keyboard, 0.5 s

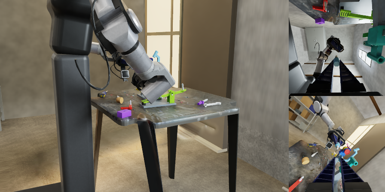R -22 149 1209, -31 -13 94, 72 -67 15, 17. L -55 129 1279, 35 22 -91, 93 0 36, 18. Camera 325, 0 22 98, 100 0 0

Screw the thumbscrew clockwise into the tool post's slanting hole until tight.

R> d31 f16 w25 k9 e8 j5 x1 L> a11 r3 s45 i5 e7 j1 x18
